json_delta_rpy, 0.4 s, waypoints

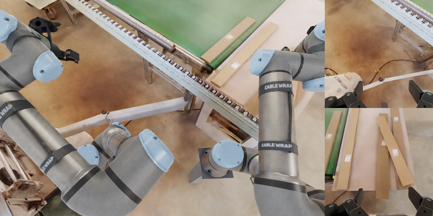R 313 -585 402, 35 -34 -88, -70 -71 -1, 87. L 367 368 423, 46 1 -89, 2 -100 0, 88. Camera -166 -24 962, 48 -1 -88, -4 -100 -1

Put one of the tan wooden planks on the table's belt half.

{"right": {"position": {"x": 55.0, "y": -89.4, "z": -87.3}, "rotation": {"roll": -2.2, "pitch": -2.1, "yaw": 4.4}}}
